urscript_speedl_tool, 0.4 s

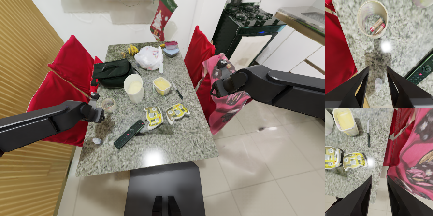R 249 377 315, -13 91 39, 95 -1 32, 34. L -339 502 240, -6 97 23, 99 9 -10, 42. Base. Camera 594, 0 86 52, 100 0 0

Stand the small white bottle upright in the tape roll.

speedl(in_tool([0.000, 0.000, 0.000, 0.00, 0.00, 0.00]), a=5) # right
rq_move(164) # right
speedl(in_tool([-0.105, -0.003, -0.041, 0.21, 0.18, -0.63]), a=5) # left
rq_move(147) # left
set_base([0.000, 0.000, 0.000])
